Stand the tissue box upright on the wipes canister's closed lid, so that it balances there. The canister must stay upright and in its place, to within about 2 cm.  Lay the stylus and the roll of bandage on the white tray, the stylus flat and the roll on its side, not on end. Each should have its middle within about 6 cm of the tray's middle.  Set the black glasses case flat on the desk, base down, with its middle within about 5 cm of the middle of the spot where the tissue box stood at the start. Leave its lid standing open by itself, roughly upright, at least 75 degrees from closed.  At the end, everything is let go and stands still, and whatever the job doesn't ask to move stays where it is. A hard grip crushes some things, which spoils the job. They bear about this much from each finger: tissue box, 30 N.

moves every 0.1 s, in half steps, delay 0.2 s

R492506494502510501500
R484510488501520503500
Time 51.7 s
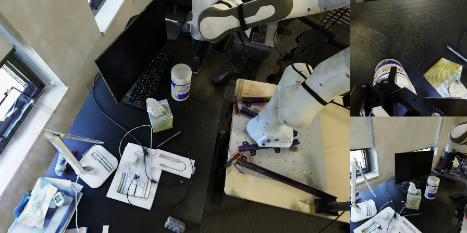C562 R532678400504597477461480410087e623567356

R461524471502538505500
R442536455504550506500
R422552439506562507500
R411562431506568505500
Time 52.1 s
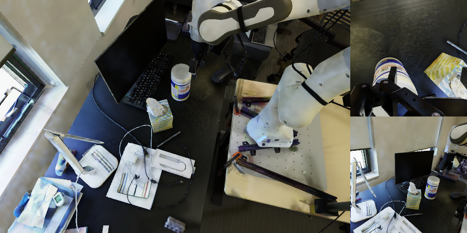C562 R527681398499598478450480416087e621567355

R404572426506570505460
R403576428506570505460
R409580435505566504460
R414584442505562503460
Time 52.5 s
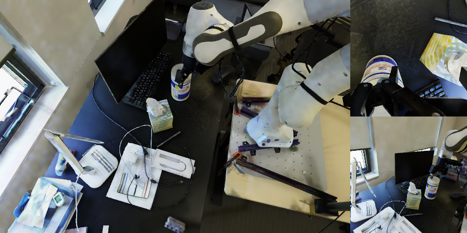C562 R513690387488598484426481436075e615566355

R432580457504552502467
R443576466502544501477
R459564479500534500486
R467556486500526500500
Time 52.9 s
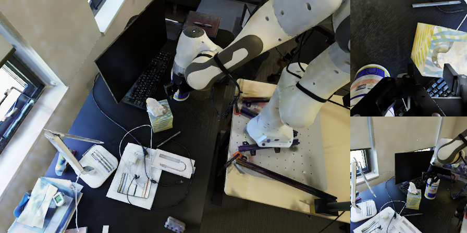C562 R503702379483598491412481457036e603567355

R472544494499520502500
R476536495499516502500
R479522497499512502500
R482512496499508502500
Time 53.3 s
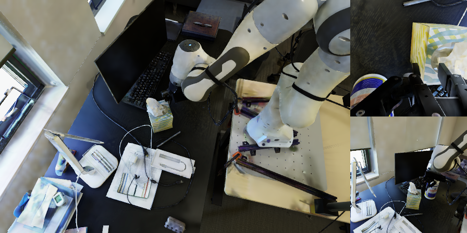C562 R500709377483598494408481466032e595568356

R484502497
R486498496
R488498497
R489498495
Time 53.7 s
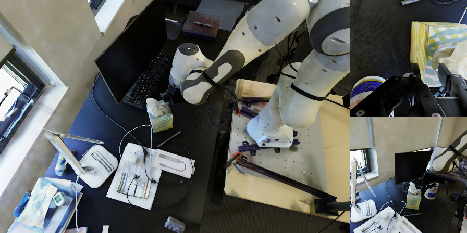C562 R500711378482598494407481468032e592569357

R491500496
R493502497
R496502498
hold
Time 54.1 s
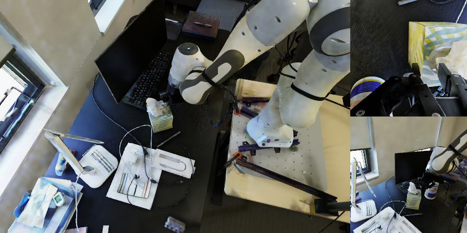C562 R498710377482598494407481469032e592569357

hold
hold
hold
hold
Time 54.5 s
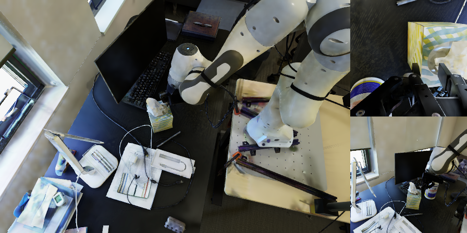C562 R498711377482598494407481470032e591569357

R498504499
R496510500
R496516500
R494520499
R492522498
R494518499
R494516499
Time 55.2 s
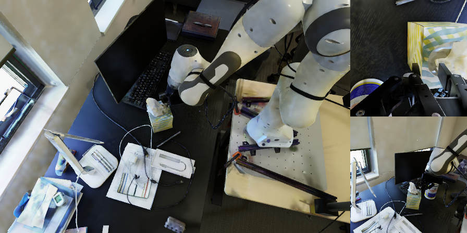C562 R498713377481598494406481471032e589570357

R496518500
R496518500
R496520500
R496522500
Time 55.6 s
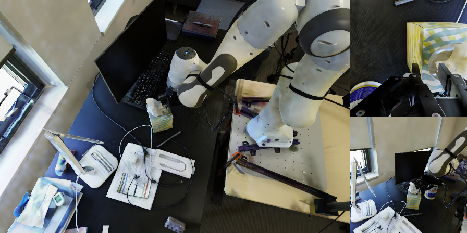C562 R497715376482598494406481472032e587571357

R495522502500494500500
R496518503500494500500
R496516503500494500500
R496514503500494500500
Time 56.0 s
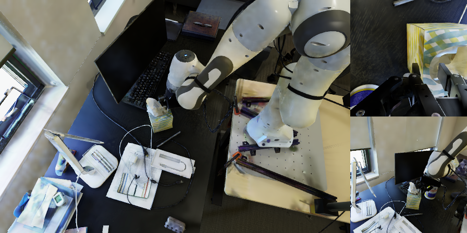C562 R496718376482598494406481472032e584572358

R496514503502494501500
R496514503502494501500
R496516503502494501500
R496516503500494500500
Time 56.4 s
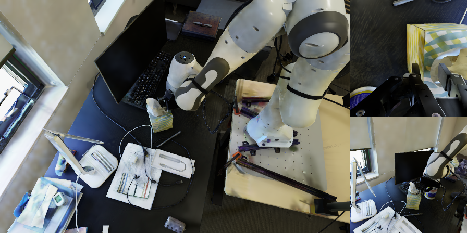C562 R496720376482598494406481472032e581573358

R496518503500494500500
R496518505500494500500
R496520505502494501500
R495522506502494501500
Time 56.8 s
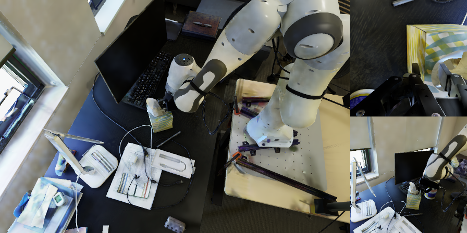C562 R496723375482598494406481472032e579574358

R496522505502494501500
R496520505
R497514507
R498508508
